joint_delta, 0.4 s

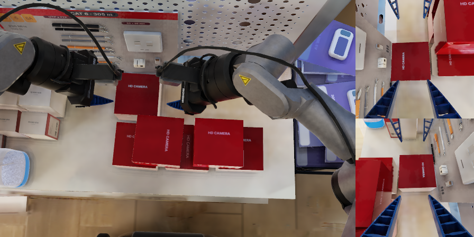R joints -64 -44 53 -85 89 -62 47, 426 12 156, 3 60 -80, 100 -3 1, 51. L joints -70 66 -70 -80 -60 -61 -16, 428 163 156, 1 -55 -84, -100 3 -3, 51. Camera 198 -8 994, 19 1 -98, 4 -100 0

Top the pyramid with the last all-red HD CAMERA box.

R486535513547508500493499 L512475506566518475548499
